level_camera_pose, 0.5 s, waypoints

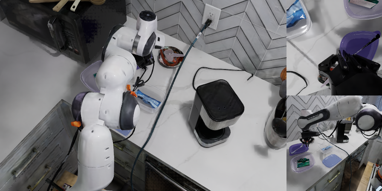R -3 1193 971, -6 99 8, -64 -10 76, 16. Camera 1237, 0 84 55, 100 0 0
R499798493494599508436490576016

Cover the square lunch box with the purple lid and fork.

R479777476495600506435492576000
